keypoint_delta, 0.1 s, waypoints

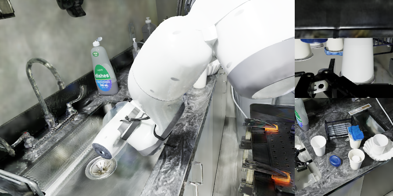R -61 388 752, 38 2 93, -93 0 38, 87. Camera 428, -7 47 88, 99 15 0

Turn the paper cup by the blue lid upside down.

R497503500503494501493495501
